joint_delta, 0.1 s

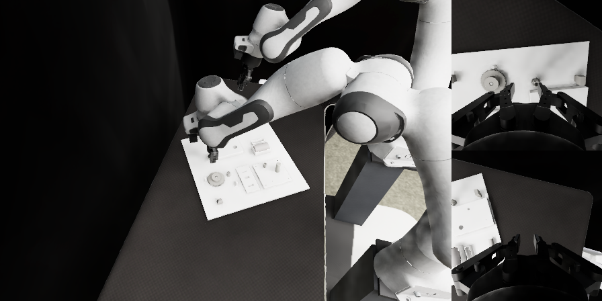R joints -19 17 11 -125 12 158 -81, 624 -323 147, 30 9 -95, 30 -95 0, 29. L joints -19 40 -1 -95 1 137 -95, 651 12 62, 3 -2 -100, 49 -87 3, 47. Camera 407 676 890, 18 -63 -75, -96 -27 0

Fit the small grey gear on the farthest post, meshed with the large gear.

R500500500500500500500501 L484530509556498453457500
